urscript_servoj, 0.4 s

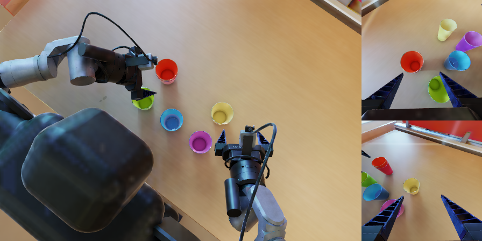R joints -23 -85 58 -128 1 21 -22, 362 -204 165, 64 46 -61, 59 -81 1, 102. L joints -5 49 -23 -124 46 54 98, 342 130 125, 44 -50 -74, -75 -66 0, 102. Camera 143 -139 1253, 12 10 -99, 61 -80 0
servoj([-0.4101, -1.4892, 1.0096, -2.2412, 0.0222, 0.3677, -0.3753]) # right
rq_move(3) # right
servoj([-0.0911, 0.8485, -0.3989, -2.1668, 0.7952, 0.9416, 1.7074]) # left
rq_move(4) # left

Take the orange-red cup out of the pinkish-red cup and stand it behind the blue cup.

servoj([-0.4082, -1.4892, 1.0081, -2.2412, 0.0230, 0.3664, -0.3751]) # right
rq_move(1) # right
servoj([-0.1736, 0.8439, -0.3980, -2.1064, 0.8375, 0.9649, 1.7167]) # left
rq_move(3) # left
